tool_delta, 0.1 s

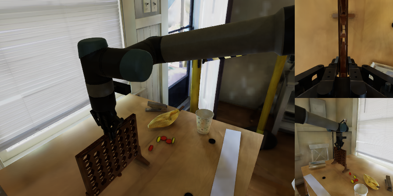R -148 385 480, 0 100 0, 81 0 -59, 15. Camera 633, -3 47 88, 100 6 0

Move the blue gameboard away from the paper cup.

R501501507500500500485
